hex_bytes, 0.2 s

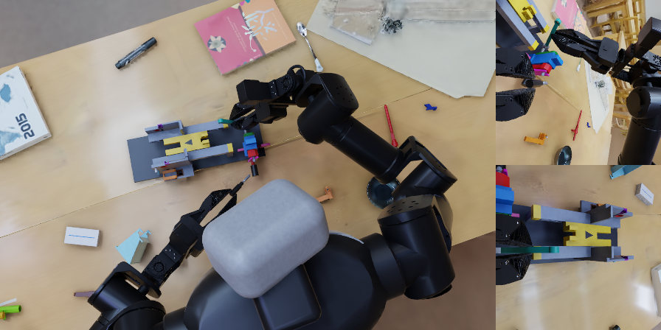R -35 1308 325, -61 78 -12, -19 0 98, 8. L -40 1241 131, 61 37 70, 75 2 -66, 11. Camera 1403, 0 99 16, 100 0 0

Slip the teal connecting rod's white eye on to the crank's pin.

7FC804801800800800FFF800800800800800800FFF
